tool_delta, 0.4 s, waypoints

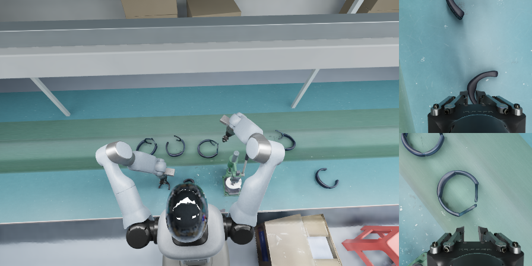R 171 1119 674, -13 98 18, 59 -6 81, 25. L -250 1341 449, -1 100 1, -12 1 -99, 16. Camera 1360, 0 84 55, 100 0 0

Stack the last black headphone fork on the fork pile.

R500500500500500500501 L573489434523513543484
